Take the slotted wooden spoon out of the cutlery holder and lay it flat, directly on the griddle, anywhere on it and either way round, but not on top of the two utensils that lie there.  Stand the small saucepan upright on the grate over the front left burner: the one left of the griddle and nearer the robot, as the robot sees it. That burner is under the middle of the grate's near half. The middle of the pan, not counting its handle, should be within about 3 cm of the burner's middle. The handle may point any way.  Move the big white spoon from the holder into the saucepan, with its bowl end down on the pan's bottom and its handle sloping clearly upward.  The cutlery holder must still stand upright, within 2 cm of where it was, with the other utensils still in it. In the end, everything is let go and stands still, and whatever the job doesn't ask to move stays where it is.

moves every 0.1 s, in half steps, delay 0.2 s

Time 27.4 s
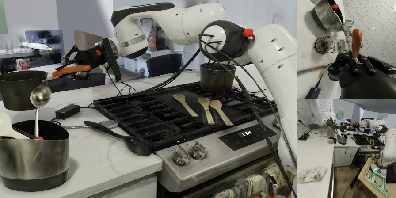C519 R427548479427526437469405497022e561519437

R691506500503506499490
R694508477503508497490
R698510459503512497490
R699510451503514497490
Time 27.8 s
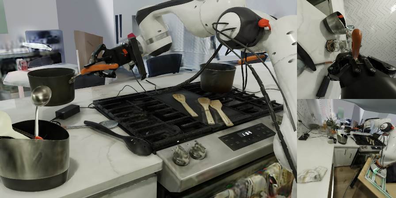C519 R451548487425525438470405497022e573509435

R702510446503514497490
R702508446503516499490
R701506447502516501490
R698504448502516501490
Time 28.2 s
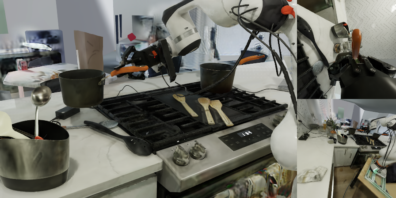C519 R478550486422527443469405498022e585496424

R694502449501516503490
R689502451504514502490
R687504450504512502490
R674512453503510499490
